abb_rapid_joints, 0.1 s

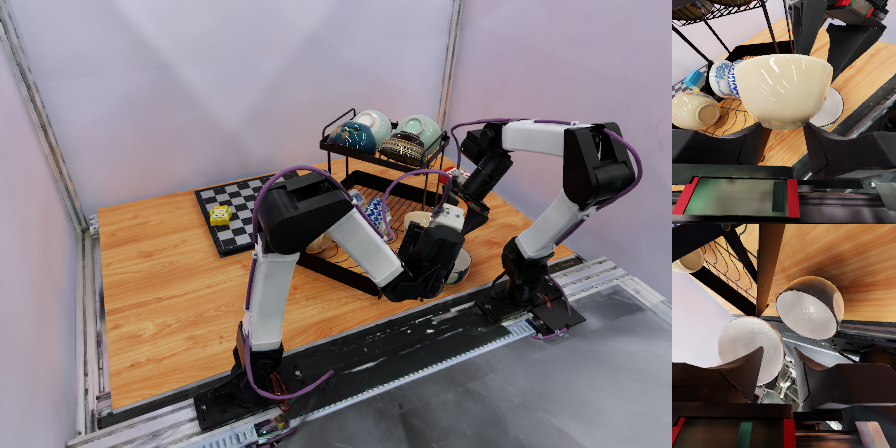R joints -3 65 47 -69 -36 27, 145 -200 137, 6 59 -80, -48 -69 -54, 48. L joints -93 103 47 36 -57 -2, 117 -115 120, 81 -56 -19, -59 -77 -23, 62. Camera -548 381 775, 74 -33 -58, -40 -92 0
T_ROB_R: MoveAbsJ [-3.2,65.4,46.5,-69.1,-36.2,26.9], vmax, fine, tool0;
T_ROB_R: g_MoveTo 47.6;
T_ROB_L: MoveAbsJ [-93.2,103.3,47.4,36.5,-57.1,-2.3], vmax, fine, tool0;
T_ROB_L: g_MoveTo 61.6;

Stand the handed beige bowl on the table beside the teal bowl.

T_ROB_R: MoveAbsJ [-2.2,64.5,45.4,-70.5,-35.9,28.1], vmax, fine, tool0;
T_ROB_L: MoveAbsJ [-93.2,103.0,47.6,36.2,-57.3,-2.4], vmax, fine, tool0;
T_ROB_L: g_MoveTo 46.9;
